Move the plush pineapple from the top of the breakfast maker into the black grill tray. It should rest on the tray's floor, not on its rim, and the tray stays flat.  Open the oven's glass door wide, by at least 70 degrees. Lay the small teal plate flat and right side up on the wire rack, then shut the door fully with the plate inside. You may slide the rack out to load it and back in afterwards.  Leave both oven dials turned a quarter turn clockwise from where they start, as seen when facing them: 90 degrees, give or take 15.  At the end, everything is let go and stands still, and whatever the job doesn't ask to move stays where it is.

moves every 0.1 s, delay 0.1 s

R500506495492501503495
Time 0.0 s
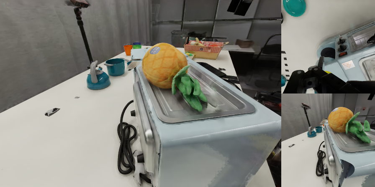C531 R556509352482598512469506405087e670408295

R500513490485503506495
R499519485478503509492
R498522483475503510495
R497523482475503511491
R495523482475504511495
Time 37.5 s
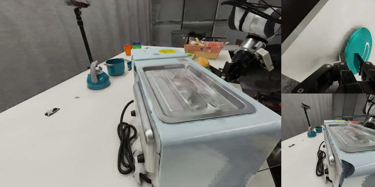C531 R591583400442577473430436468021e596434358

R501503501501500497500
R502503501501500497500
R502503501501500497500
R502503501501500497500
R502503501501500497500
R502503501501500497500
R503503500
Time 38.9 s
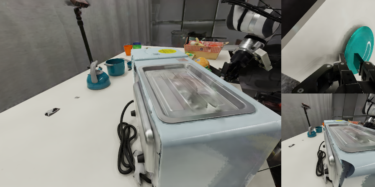C531 R591583401443578474429438466019e596433358

R502502497499500499482
R501500497499500500490
R501500497499500500491
R501500497499500500491
R501500497
R500500497
R500500497
R500500497
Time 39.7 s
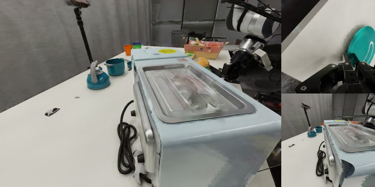C531 R591584401444579475428439467009e596433357

R502490498
R504480499
R504461500498499504491
R502443501497498507491
R500428502496498510492
R498420503496499512494
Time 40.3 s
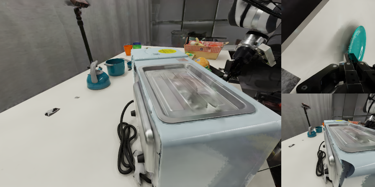C531 R593577400445578471429437467004e598429355

R496416502496499514500
R495416501496499515500e556455473
R495437500497499511500e545466479
R497457500499500508496
R498474500500500505496
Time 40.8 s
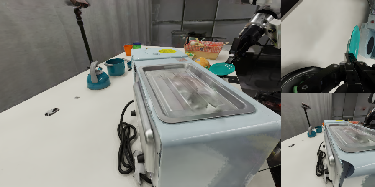C531 R592554400437569466438428469003e610418349

R499484499500500504496
R500488501
R501488502
R500488503
R500490504
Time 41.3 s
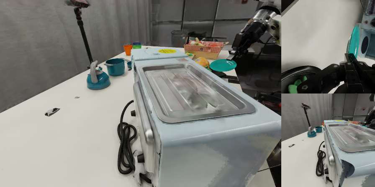C531 R592551400435568466440426469003e614415347

R499493503
R499497502
hold
R500502500
R500503500
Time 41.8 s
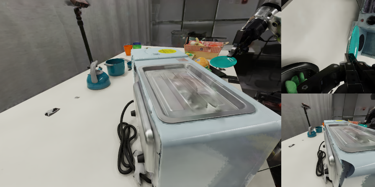C531 R592548400433566466441425469003e616414346

R501503500
R501503500
R501503501
R501503501
R501503501
R501503501
R490500491499499501497
R477497483498497502497
R466494474497496504497
R471494478498497504497
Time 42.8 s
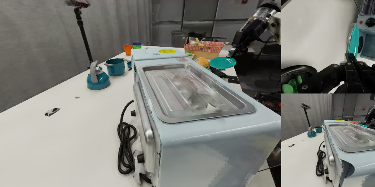C531 R589549398434566464442424469003e616414346

R469491474498498505497
R468489471498499507497
R464487466498500508497
R471487474499501507497
R473489470499502507497
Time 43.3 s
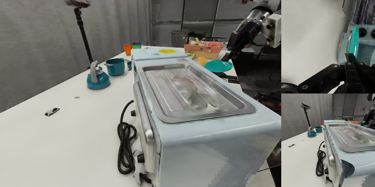C531 R580548388435561456447421469003e614413344

R475491466499502507497
R474492459499502508497
R480494468500502506497
R484496466501502506497
R488499463502503506497
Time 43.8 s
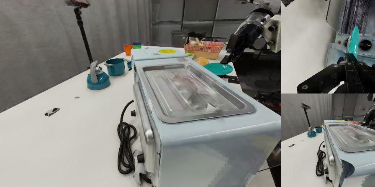C531 R572547375432555451452417473003e616411340

R489501457502503507497
R491501466503503505497
R494502465503503505497
R495503463503504505497
R496505457503504505497
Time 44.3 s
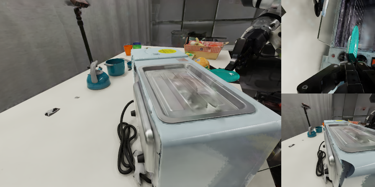C531 R570548362429550450456414475003e617410338

R497504466503504504497
R493505465503504504497
R489505464503504504497
R487506461503503504497
R478507462503502503497
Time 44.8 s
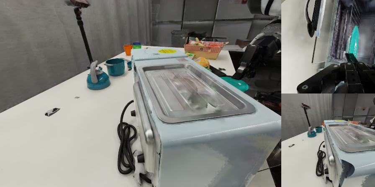C531 R569550348426546451460411478003e617409336

R470507466503502503497
R469507474503502502497
R465508478503502502497
R463509483503502501497
R467511487503501500497
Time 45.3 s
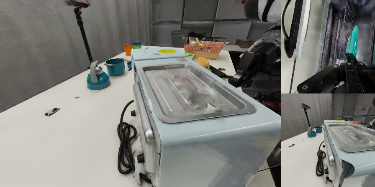C531 R558551337423541451463409480003e613409333

R465512488503501500497
R462513490503501500497
R464513492503501500497
R467514492503501499497e479509497
R472514494503501499497e481509499
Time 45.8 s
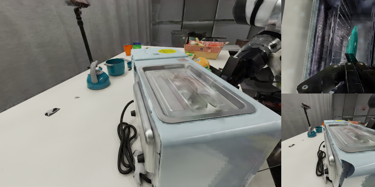C531 R544552330422539451466408481003e606411330

R476514496503502499497
R481512499502502499497
R485512501502502499497
R490510503502502499497
R492511503502503499497
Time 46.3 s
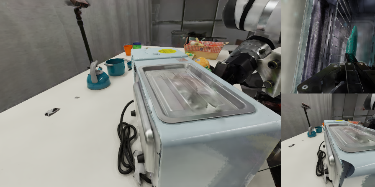C531 R536554327423539450466408480003e601414330

R493512502502503499497
R493513501502503499497
R493513500503502499497
R493514499503502499497
R494512500503501500497
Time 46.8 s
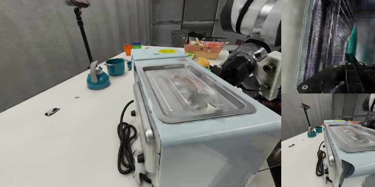C531 R534556327422539451465408481003e599415330

R496510501503501500497
R497508502503501500497
R498506502503502500497
R498505501503502500497
R498504501503502500497
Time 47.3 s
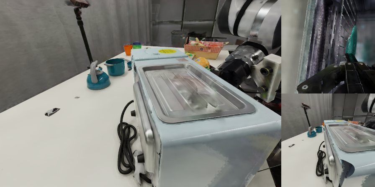C531 R533558327423540451465408481003e597417330

R499504500503501500497
R501503500
R502503501
R502502501
R502500501
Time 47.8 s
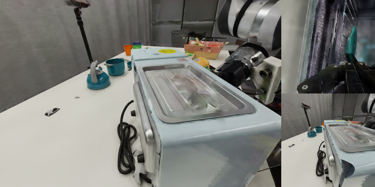C531 R532559327422541452465409479003e596417330

hold
hold
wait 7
R501498500500500500514
R501498500500500500505
R500496500500500500510
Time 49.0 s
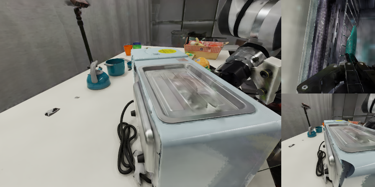C531 R533559327422541453465409479008e596417330

R500497501
R508496506
R517496511
R528492517499499501505
R537489521499499501505
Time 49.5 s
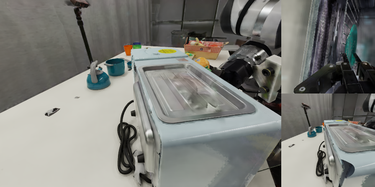C531 R535559328422542454463409479014e598416330

R536486521
R537482521499499503509
R537480519498497504509
R536480518498497504506
R538482519498495503520
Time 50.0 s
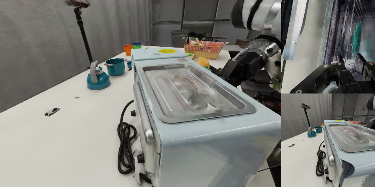C531 R550558337423545454461411477028e605413334

R539484519499493502520
R538486518499492501520
R527488513499493501514
R522489512498494501527
R518490511498493501521
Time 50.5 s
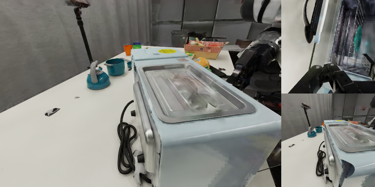C531 R564555344427547450462412473049e612411337

R517491511498494500518
R516492511498494500509
R514492510497495500500
R512492509497496500500
R510492509497497500500
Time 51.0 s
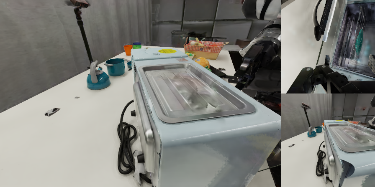C531 R570554347430548447463413469069e614411338

R510492508496497500500
R510492508496497500500
R509492508496497500500
R507493507496497500500
R505493505496498500500
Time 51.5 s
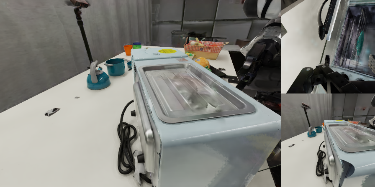C531 R573554349432549446463413467069e615411338

R503493504496498500500
R503494503496498500500
R502494503496498500500
R502494503496499500500
R502495504496499500500
